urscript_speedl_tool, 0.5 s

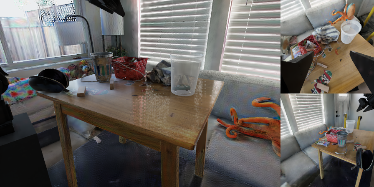R -76 -45 572, 56 69 46, 51 15 -85, 80. Camera 229, 0 37 93, 100 1 0

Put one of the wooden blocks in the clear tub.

speedl(in_tool([-0.085, -0.002, 0.068, -0.20, -0.41, 1.24]), a=5)
rq_move(61)
